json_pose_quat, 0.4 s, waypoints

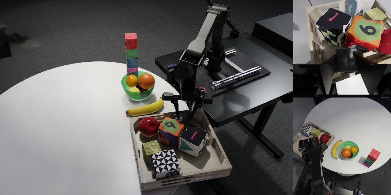R 395 285 61, 34 48 -81, 81 -58 0, 42. Camera 822 775 741, -35 -65 -67, -88 47 0
{"arm": {"position": [0.395, 0.285, 0.061], "rotation": [0.143, -0.845, -0.435, -0.275], "gripper": 0.042}}

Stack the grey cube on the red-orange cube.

{"arm": {"position": [0.394, 0.292, 0.133], "rotation": [0.143, -0.845, -0.435, -0.276], "gripper": 0.037}}
